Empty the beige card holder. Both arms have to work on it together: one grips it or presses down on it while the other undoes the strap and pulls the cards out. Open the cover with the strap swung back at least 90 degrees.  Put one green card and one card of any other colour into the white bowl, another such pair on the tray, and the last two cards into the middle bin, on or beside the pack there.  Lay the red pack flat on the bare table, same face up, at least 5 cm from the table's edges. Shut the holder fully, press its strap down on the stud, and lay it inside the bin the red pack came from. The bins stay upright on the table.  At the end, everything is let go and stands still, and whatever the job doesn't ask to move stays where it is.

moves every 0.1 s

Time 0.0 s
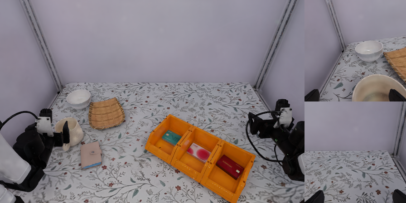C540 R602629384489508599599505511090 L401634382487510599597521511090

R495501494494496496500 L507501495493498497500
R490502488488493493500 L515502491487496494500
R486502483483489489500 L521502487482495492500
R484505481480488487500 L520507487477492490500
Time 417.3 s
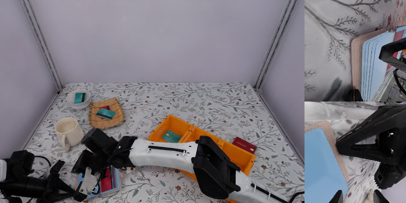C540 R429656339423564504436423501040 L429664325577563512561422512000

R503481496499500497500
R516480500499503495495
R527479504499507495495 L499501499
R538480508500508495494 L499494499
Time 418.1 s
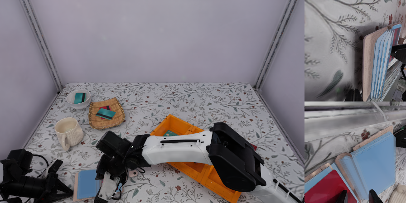C540 R451661336438579505422438510026 L428663325573567513566426511000

R529462527505503510494 L507470502497499497500
R528469527505502511494 L516470505495499499511
R522473525506501512494 L524471506494498501511
R518477520506499512494 L529471509495498503509
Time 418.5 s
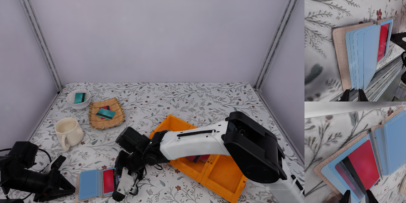C540 R465662340439579508422439514018 L432657324570571508570429508010

R506475517506498512494 L528477515496494502500
R495470515506498511494 L525484520497491501500
R492470515506499509495 L522491520497491501500
R491470515506499509495 L518489519500493499500
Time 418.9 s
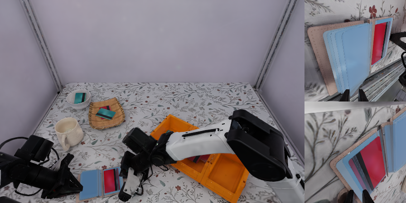C540 R468663340438578507423437513009 L438657324565576505575435513010

R491470515506499509495 L517488519502494497500
R490469514506499509495 L517486519503495496500
R489469513506499510500 L519486517504497496500
R488469509505499509500 L520487515504499495500
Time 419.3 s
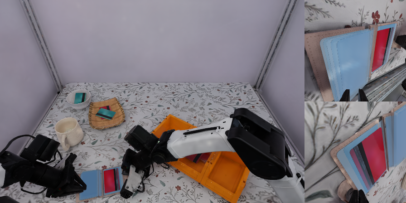C540 R468662343437577509424436512000 L440658326562578507577438516010

R487472505504499509500 L519486515504499495500
R489480502502499506500 L519487515504498495500
R493490500501500504500 L517486513503499495500
R495498499 L515486511503499495500
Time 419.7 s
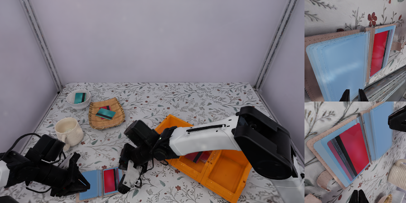C540 R466655345432573511428431509000 L442659327561579507577438516010

R497500498 L512485511503499494500
R498501498 L511484510503499494500
R499502498 L511485509502500495500
R499502498 L511485508502500495500
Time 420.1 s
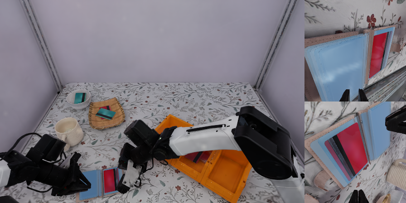C540 R465655345432572512429431509000 L443658328562578508577438517010

R499502498 L510486508502500495500
R500502499 L508488506502500495500
R500503500 L505494501501501497500
R501503500 L504496498500501497500
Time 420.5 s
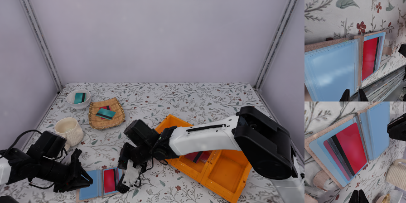C540 R465655345431572512429430509000 L444656330563577510575436517010

R501503499 L503497498
R500503499 L502497498
R501503500 L501499498
R501503500
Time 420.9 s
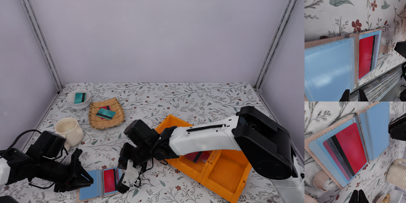C540 R465655345431572512429430509000 L445655330565575510574434516010

R501503500
R500503499
R501503500
R501503500
R501503500
R501503500
R501502500
R501502500
R500502499
R500502499
R501502500
R501502500
R500510502500498499500 L507502502499498503500
R500517503500497499500 L514502505499497505500
R500517503500497499500 L513502507499496505500
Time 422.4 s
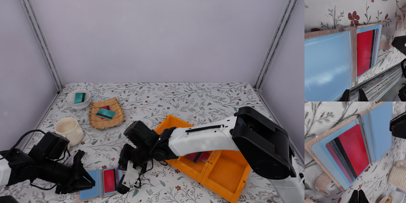C540 R465657344432573510428431510000 L448656328564577506575436515010

R499518504501497500500 L512501515502494504500
R499513505501497501500 L510502517503492504500
R499509506502497502500 L509500516504493503500
R500510506 L509501515504495502500
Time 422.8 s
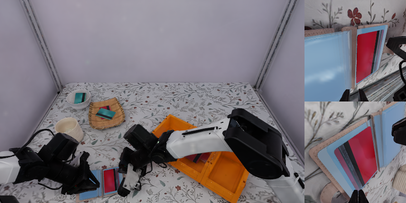C540 R465661344432573508428431508000 L450658328560580506578440519010

R502510506 L507502516504495501500
R502511505 L506504515504496501500
R503511504 L505503513504497501500
R505513503501499498500 L504500512504497501500
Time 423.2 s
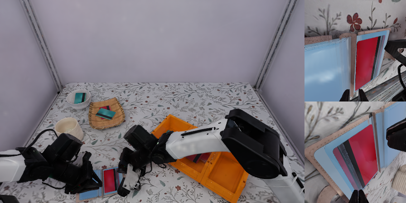C540 R464662345431572508429430507000 L452660330559580507578441520010

R507514503500500497500 L502498511504498500500
R508514503500500497500 L502498510504498500500
R508513503500500497500 L501498509503498500500
R508513503500500497500 L501499508503498501500
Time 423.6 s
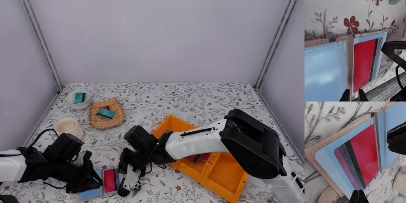C540 R464663345431572508429430507000 L452660330559580509578440520010

R508513503500500497500 L500499507503498501500
R508513503500500497500 L501498506
R508513503500500497500 L501498504
R508513503500500497500 L501498502
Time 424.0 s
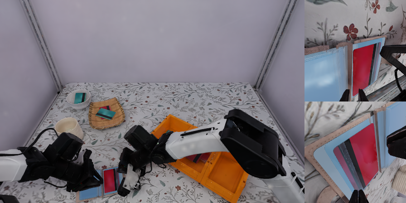C540 R464663345430571508429430507000 L452660332558580512578441520010

R508513502500500496500
R508512501500500496500
R508512500500501496500
R507512499499501496500
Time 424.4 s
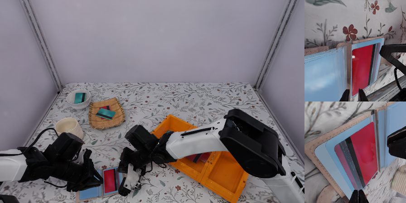C540 R464663346429570508430429505000 L452660332558580512578441520010

R507511499499501496500
R507511499499501495500
R507511499499501495500
R507511499499501495500 L501503500
R507511499499501495500 L502506501499501500500
R507511499499501495500 L502507501
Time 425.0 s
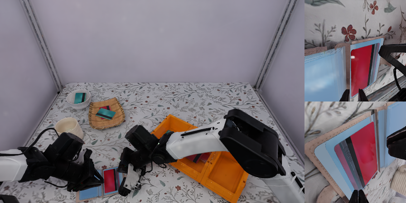C540 R464663346429570508430429505000 L452660332558580512578441520010

R507511499498501495500 L503509501
R507511499498501495500 L504508501500502499500
R507511499498501495500 L504507501
R507510499499501495500 L504508500
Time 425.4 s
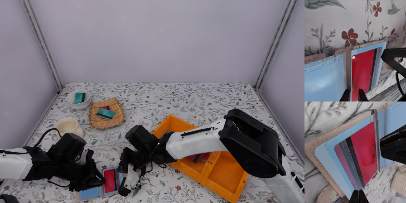C540 R464663346429570508430429505000 L453662333558580512578441520010

R507510499499501496500 L504508498
R507510499499501495500 L503509497
R507511499498501495500 L501508496
R507511499498501495500 L499507497
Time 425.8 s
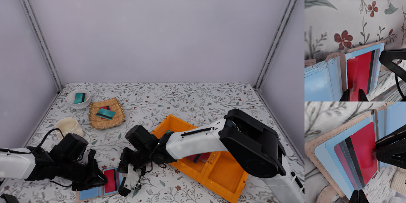C540 R464663346429570508430429505000 L455662334559580512578440518010

R507511499498501495500 L498507496
R507510499499501495500 L498507496
R507510499499501496500 L498507496
R507510499499501495500 L497507495
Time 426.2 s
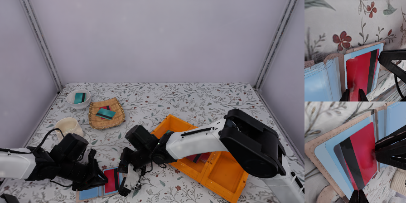C540 R464663346429570508430429505000 L455662334560579512577439518010

R507511499498501495500 L497506495
R507511499498501495500 L496507494497500502500
R507510499498501495500 L495507494497500502500
R507510499498501495500 L495506494497500502500
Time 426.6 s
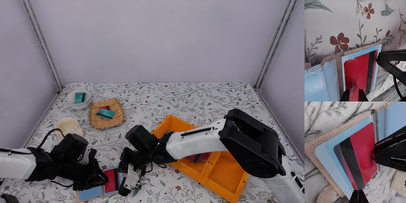C540 R464663346429570508430429505000 L456662335560579513577438517010

R507510499499501496500 L496502494497500504500
R507510499499501496500 L496499494496500506500
R507510499499501496500 L496497494495500509500
R507511499498501495500 L495496495495500512500
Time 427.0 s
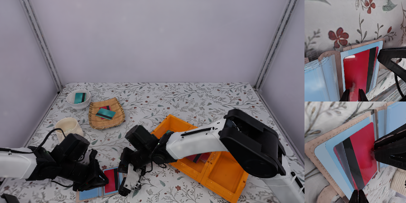C540 R464663346429570508430429505000 L456662333558581510579441518010

R507511499498501495500 L494496498495499515505
R507510499498501495500 L495496501496499516505
R507510499498501495500 L494496502497498517506
R507510499498501495500 L492496502497498517500
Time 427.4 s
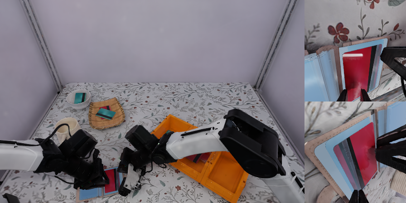C540 R464663346429570508430429505000 L456662332547588506586453519017

R506510499499501496500 L492496501498498513500
R506510499499501496500 L492497502499498509500
R506510499499501496500 L493497502500498506500
R507511499498501495500 L495496502500498504500
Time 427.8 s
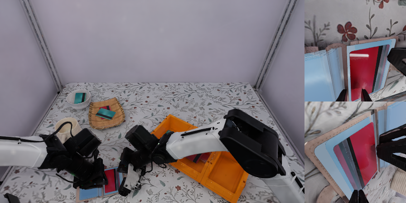C540 R464663346429570508430429505000 L454662332540592505589460520018

R507511499498501495500 L498495503500499503500
R507510499498501495500 L499495504
R507511499498501495500 L500495504
R507510499498501495500 L499497503
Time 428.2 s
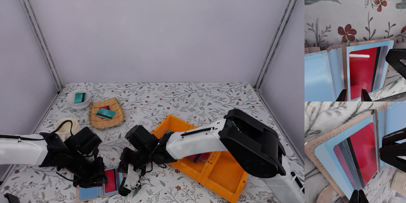C540 R464663346429570508430429505000 L454661333538592505590461521018

R507510499499501496500
R507510499499501496500
R507510499498501495500
R507511499498501495500
